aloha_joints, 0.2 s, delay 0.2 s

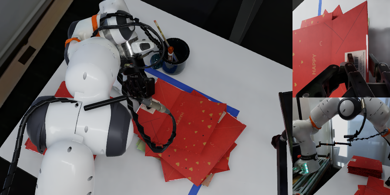R joints -3 57 4 -70 -27 79 40, 541 -122 76, -69 -39 -60, 25 66 -71, 30. Camera 50 -183 1251, 40 5 -91, 12 -99 0
[-0.058, 0.997, 0.068, -1.220, -0.476, 1.382, 0.701, 0.34]

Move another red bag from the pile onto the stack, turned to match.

[-0.056, 0.902, 0.063, -1.223, -0.471, 1.309, 0.658, 0.00]
